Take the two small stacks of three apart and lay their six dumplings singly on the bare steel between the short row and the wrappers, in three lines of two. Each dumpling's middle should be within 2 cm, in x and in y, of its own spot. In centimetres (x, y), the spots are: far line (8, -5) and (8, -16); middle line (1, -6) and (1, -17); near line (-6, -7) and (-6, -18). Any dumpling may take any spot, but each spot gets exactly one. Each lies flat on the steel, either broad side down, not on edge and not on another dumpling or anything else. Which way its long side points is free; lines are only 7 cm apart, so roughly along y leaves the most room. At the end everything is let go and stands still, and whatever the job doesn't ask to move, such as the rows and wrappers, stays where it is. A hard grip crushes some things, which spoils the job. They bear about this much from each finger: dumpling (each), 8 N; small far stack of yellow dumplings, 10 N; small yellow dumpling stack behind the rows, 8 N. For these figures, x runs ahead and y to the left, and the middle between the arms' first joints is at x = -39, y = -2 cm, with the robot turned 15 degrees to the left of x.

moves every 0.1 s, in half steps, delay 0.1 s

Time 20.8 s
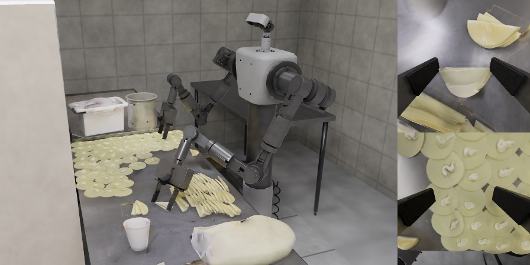C520 R448703790473596489467502594094e505689826 L462712610463584461427500568084e555679614

L500460500
L500432500
L498422499
L498422499
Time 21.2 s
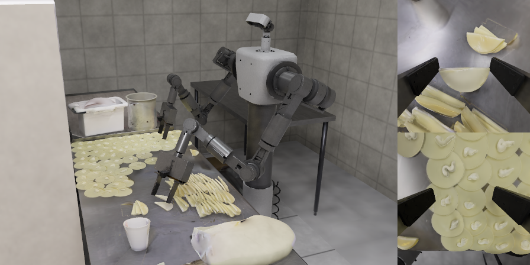C520 R448703790473596489467502594094e505689826 L462702610463584461427500569084e551676614

L498422499e460462486
L498422499e459458483
L498420499
L500420500
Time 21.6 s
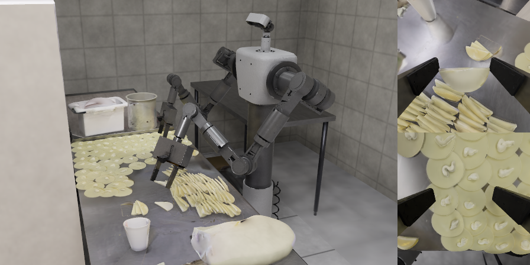C520 R448703790473596489467502594094e505689826 L462686610463584461427500569084e543669613

L498454499
L498488499
hold
hold
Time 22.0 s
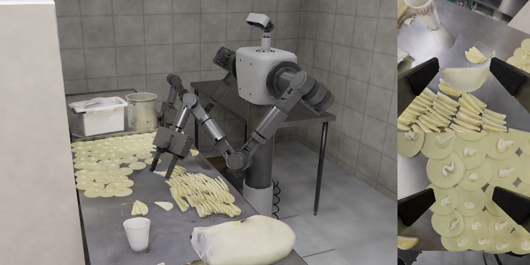C520 R448703790473596489467502594094e505689826 L462677610463584461427500569084e539664613

hold
L498508512500506500500e503506503
L498524542499518497500e512518515
L499544582500534494500e521532531
L501560623502550494500e533544545
L508568658504564495500e545554554
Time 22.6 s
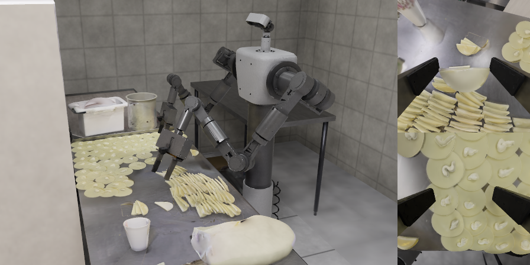C520 R448703790473596489467502594094e505689826 L461684623458585468442502581084e543669618

L521570686508572496500e554556564
L539562707511574500500e563558573
L552546720511576506500e568552577
L563526724513574511500e570546578
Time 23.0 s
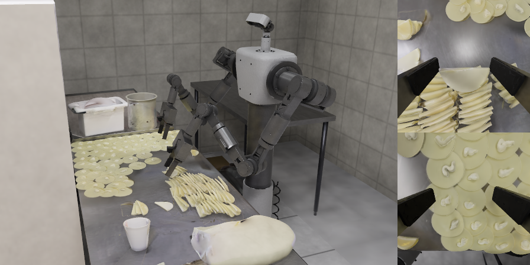C520 R448703790473596489467502594094e505689826 L467697664449586499494498600084e554680632

L573508714517570512500e572538578
L574486694517562517500e568530573
L570470667517550519500e560522564
L563466633516540516500e551514554
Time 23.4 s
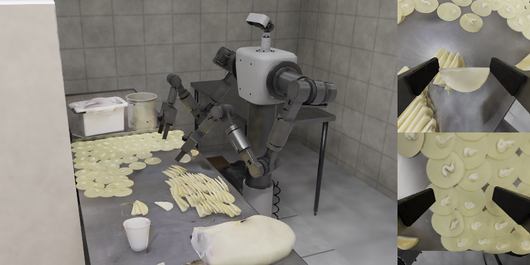C520 R448703790473596489467502594094e505689826 L480697704448579531540490591084e567687646

L547470595512528513500e538508541
L527482554508516507500e523504525
L510492520504506501500e507500511
L503498503
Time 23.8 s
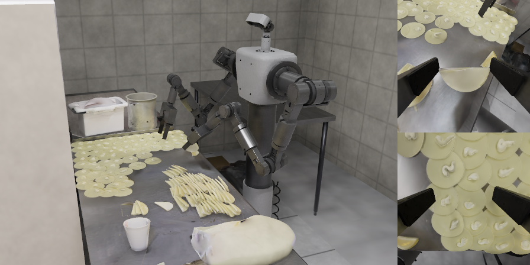C520 R448703790473596489467502594094e505689826 L490691725449570550561488578084e576690654

hold
hold
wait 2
L502512505
L506522508
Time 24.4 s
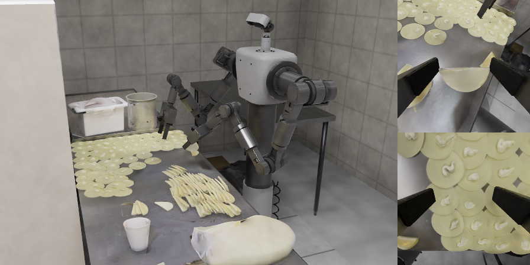C520 R448703790473596489467502594094e505689826 L490691726449570551561487578084e576690655

L507526509
L507526509
L507526509
L507526509
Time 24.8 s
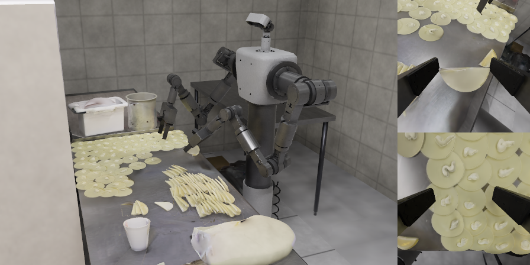C520 R448703790473596489467502594094e505689826 L491695728450570551561487578084e579691654

L507524509
L504516506
L504518506
L506524508
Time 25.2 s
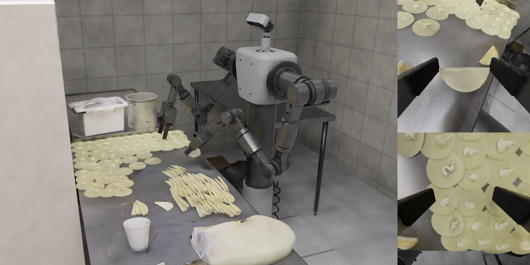C520 R448703790473596489467502594094e505689826 L492700730450570551561487578084e583693654

L507526509
L507526509
L507526509e529504514
L507524509e529504519
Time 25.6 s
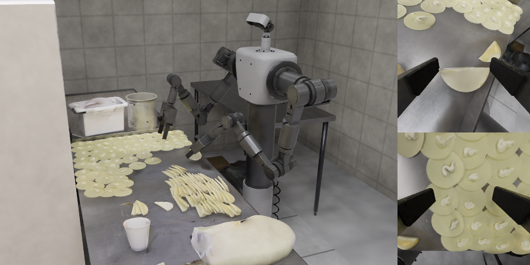C520 R448703790473596489467502594094e505689826 L494705731450570551561487578084e586694653

L509524510
L506518506
L501514503
L500516500
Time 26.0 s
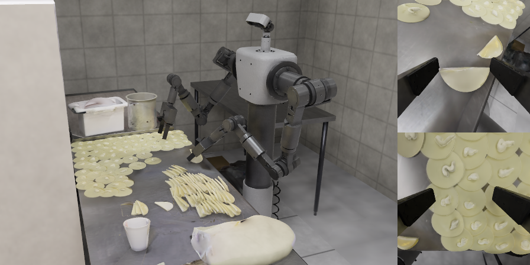C520 R448703790473596489467502594094e505689826 L495710733450570551561487578084e591694655

L500512500e517500512
L500510500e516500516
L502506501500500500510
L502502501498500499510
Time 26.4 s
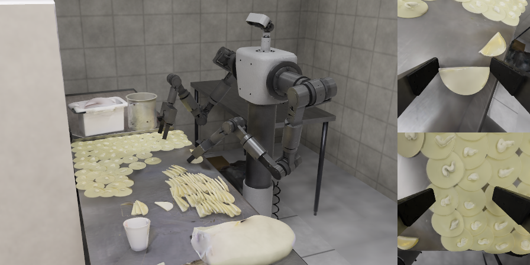C520 R448703790473596489467502594094e505689826 L495712733449570551561487578087e593695657

hold
hold
hold
hold
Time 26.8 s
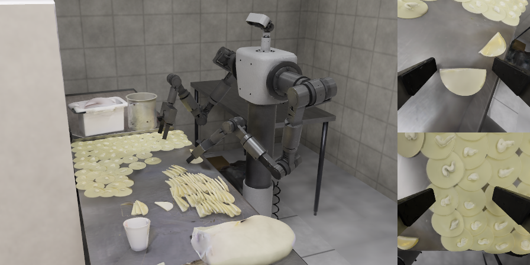C520 R448703790473596489467502594094e505689826 L495712734449570551561487578094e593694657

L498488499
L500476500
L501456490
L501436479
L488430474
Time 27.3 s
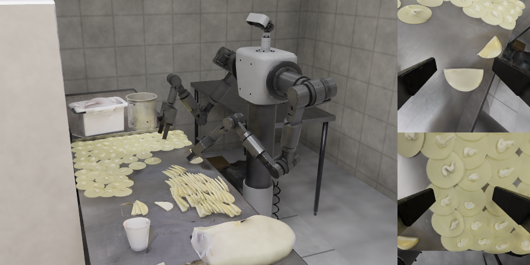C520 R448703790473596489467502594094e505689826 L495706731450571550561487579094e590693658

L477432475
L473430475
L473430475e431480484
L473430474e425476473
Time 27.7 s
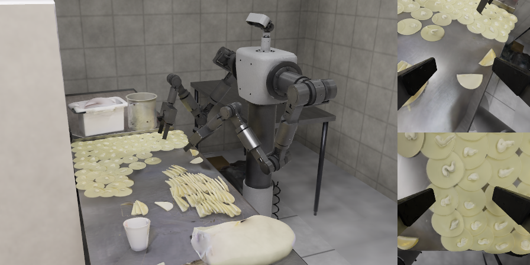C520 R448703790473596489467502594094e505689826 L492693727450571550561487578094e582690660

L471430473
L484462484
L495488496
hold
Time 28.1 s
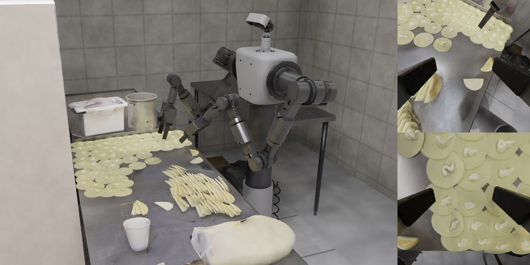C520 R448703790473596489467502594094e505689826 L487680722449570550561488578094e568685657

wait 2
L490508486500494500500e502502494
L464528445496476494500e499504485
L433552389492454487500e490502473
L414564336490436486500e486502461
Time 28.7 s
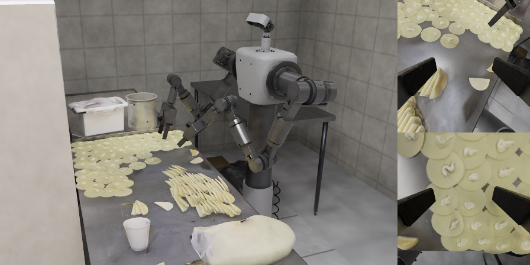C520 R448703790473596489467502594094e505689826 L482685714446573542550487586094e568686655

L409568290488422485500e485502452
L418564259487414489500e481498447
L436550242487410493500e481498445
L460534242488412498500e483496447
